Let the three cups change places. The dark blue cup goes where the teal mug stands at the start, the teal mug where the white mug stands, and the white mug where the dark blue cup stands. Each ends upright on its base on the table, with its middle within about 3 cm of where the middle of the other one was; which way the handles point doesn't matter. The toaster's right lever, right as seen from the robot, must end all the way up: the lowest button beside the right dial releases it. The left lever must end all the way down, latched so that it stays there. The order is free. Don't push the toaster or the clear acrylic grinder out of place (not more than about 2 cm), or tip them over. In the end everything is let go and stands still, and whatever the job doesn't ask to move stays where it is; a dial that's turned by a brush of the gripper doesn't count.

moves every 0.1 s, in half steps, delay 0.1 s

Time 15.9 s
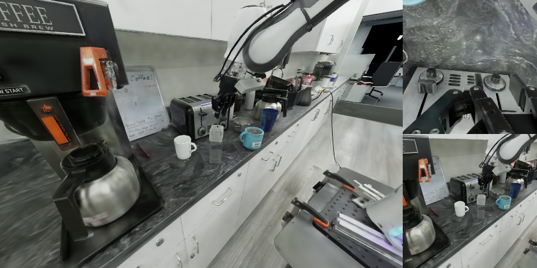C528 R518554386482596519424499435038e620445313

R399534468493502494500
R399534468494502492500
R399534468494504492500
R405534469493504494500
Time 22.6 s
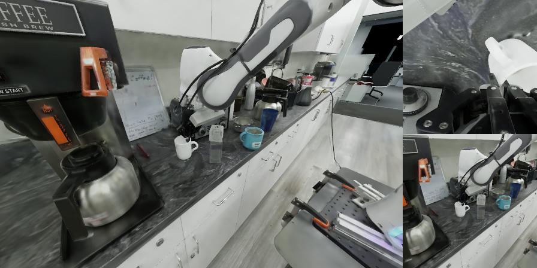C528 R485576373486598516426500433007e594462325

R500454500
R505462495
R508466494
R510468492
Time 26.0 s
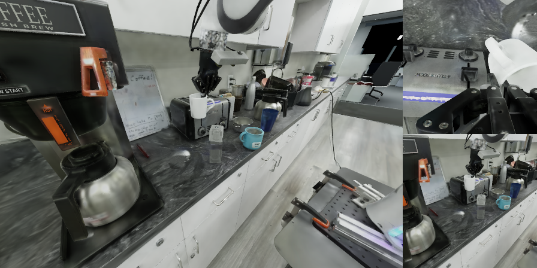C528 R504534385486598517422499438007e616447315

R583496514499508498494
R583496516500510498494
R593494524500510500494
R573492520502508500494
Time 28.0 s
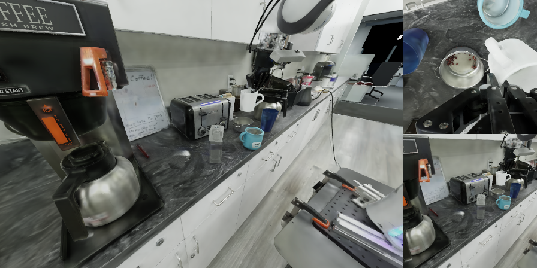C528 R560535402492598518410500457007e639441300

R563512519502508500494
R559528518502508500494
R565544522502508500494
R557562520
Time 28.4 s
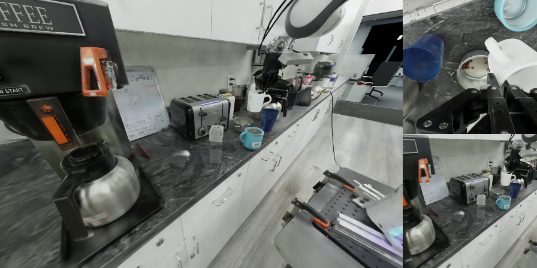C528 R570538405492598519408500461007e641441299

R543576516
R528586513
R512594511
R505598512
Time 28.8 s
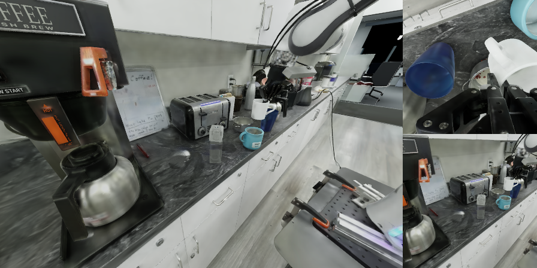C528 R577549406492598519407500463007e641441300

R501596513
R501572515
R499560514
R499550514
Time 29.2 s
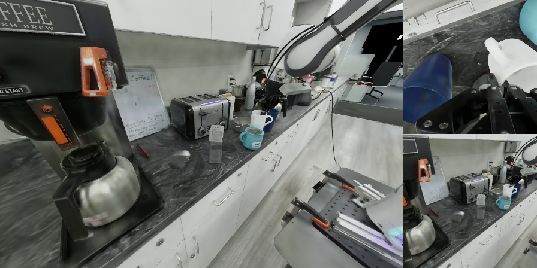C528 R577562405492598519407500463007e637441306

R499546514
R501542513
R501536513
R501528513
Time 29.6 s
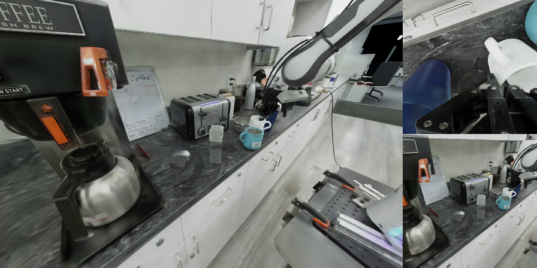C528 R577569405492598519407500462007e634442310

R499522512
R499520512
R499520512
R499520512
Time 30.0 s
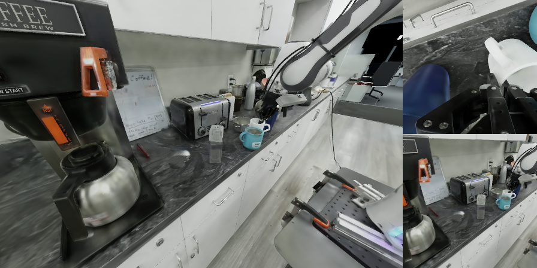C528 R577572406492598519407500462007e632443313

R499520512
R499514512
R500508510
R502504511
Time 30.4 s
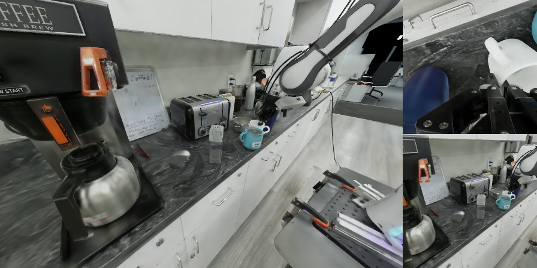C528 R577575406492598519407500462007e631443314

R500502510
R500500510
R500500510
R502500511
R500502510
R498500508
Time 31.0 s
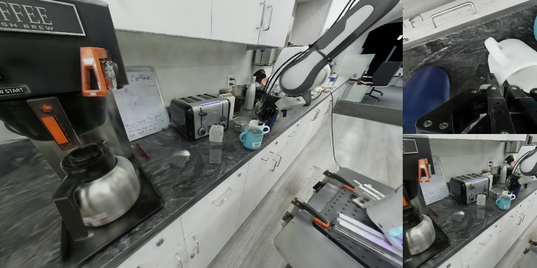C528 R577575406492598519407500462007e631443315

R497500505
R495500503
R496500501
R496500499
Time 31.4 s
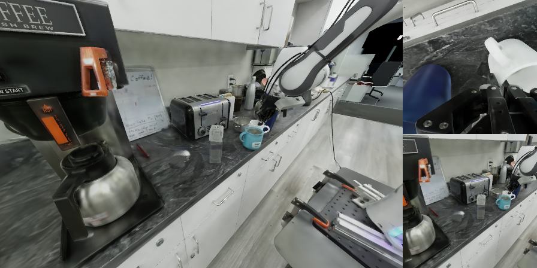C528 R577575407492598520407501462007e631443315

hold
hold
hold
hold
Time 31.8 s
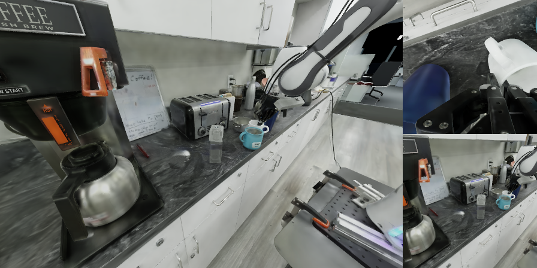C528 R577575407492598520407500463007e631443316

hold
R500504498
R500510498
R500512498
R500512498
R500508500500502500532
R500506502500502500532
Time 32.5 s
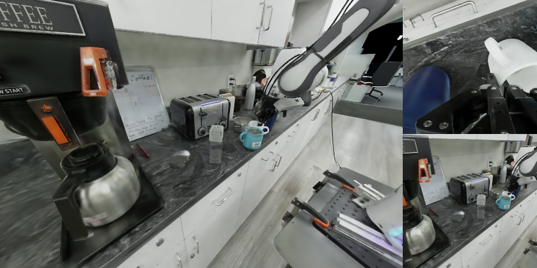C528 R577576407493598519407501463008e630444316

R500506500500500500529
R500506500500500500520
R500506498500500500510
R500506498
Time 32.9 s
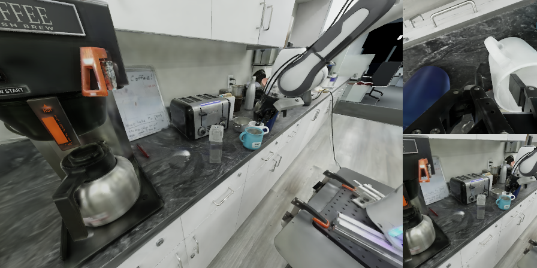C528 R577576407493598520407500463038e630444316

R500506500
R500504498
hold
hold
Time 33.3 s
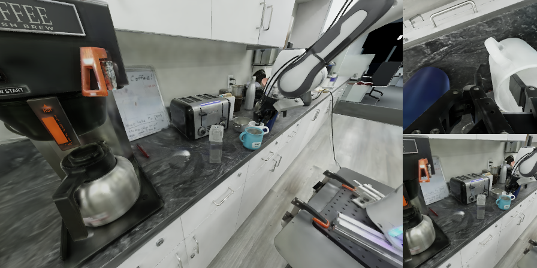C528 R577577407493598519407501463038e630444316

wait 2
R505460497
R509422496
R495400468500488500500
R482390436498476500500
R465422414498468500500
